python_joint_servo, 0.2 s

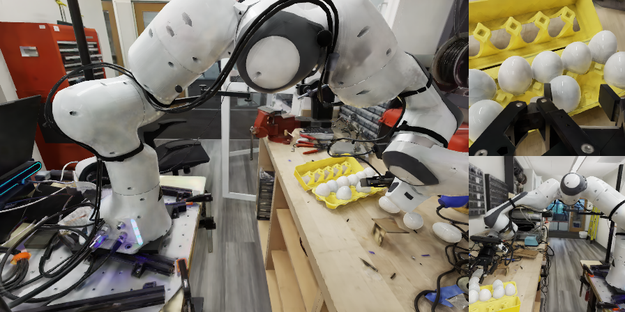R joints -22 53 24 -86 43 122 52, 698 138 71, 2 81 -59, 100 2 6, 54. Camera 220 -484 467, 3 90 -44, 100 -3 2
arm.servo_j([-0.382, 0.920, 0.417, -1.496, 0.757, 2.133, 0.913])
arm.gripper.move(0.054)

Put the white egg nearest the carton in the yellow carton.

arm.servo_j([-0.334, 0.900, 0.348, -1.374, 0.572, 2.014, 0.953])
arm.gripper.move(0.059)
